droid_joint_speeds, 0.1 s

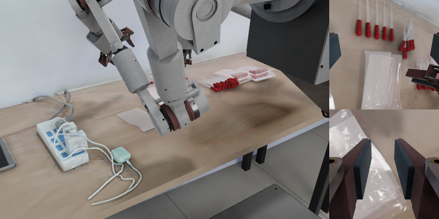R joints 159 -101 -137 -55 40 109 81, 524 -1 81, 7 -1 -100, -55 -83 -3, 22. L joints -107 -110 92 -121 -16 104 -23, 574 187 179, 47 -57 -67, 1 -75 66, 77. Camera -372 612 569, 74 -45 -50, -53 -85 -1

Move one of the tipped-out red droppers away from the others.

[0.07, 0.17, -0.10, 0.01, 0.20, -0.12, -0.82, 0.71, 0.00, 0.00, 0.00, 0.00, 0.00, 0.00, 0.00, 0.00]
